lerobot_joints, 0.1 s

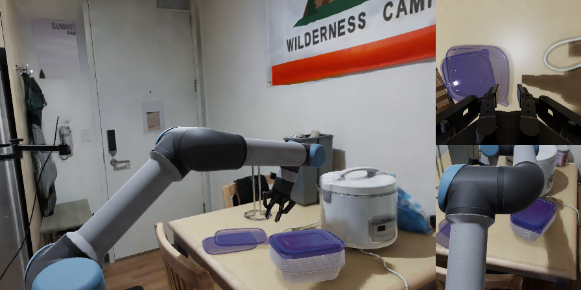R joints -170 -36 45 -82 -77 -54, 711 320 93, -32 17 -93, 82 -44 -36, 30. Camera 19 -583 507, 46 88 -11, 88 -47 -6
{"j1.pos": -169.8, "j2.pos": -35.5, "j3.pos": 45.1, "j4.pos": -82.5, "j5.pos": -77.2, "j6.pos": -53.9, "grip.pos": 35}

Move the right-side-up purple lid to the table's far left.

{"j1.pos": -168.6, "j2.pos": -36.2, "j3.pos": 55.9, "j4.pos": -92.9, "j5.pos": -76.8, "j6.pos": -52.7, "grip.pos": 35}
